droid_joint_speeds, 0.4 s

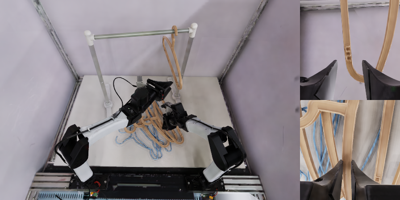R joints 25 96 51 -10 -18 5, 311 -100 54, 37 51 -78, 51 -81 -29, 12. L joints -46 100 78 21 -10 -87, 389 -99 357, 81 -58 0, -3 -3 100, 41. Camera -116 -4 958, 57 0 -82, 1 -100 1

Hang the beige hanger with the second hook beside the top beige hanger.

[0.05, -0.24, 0.09, -0.41, -0.14, -0.37, 1.00, 0.28, -0.38, -0.44, -0.02, 0.69, 0.59, 0.52]
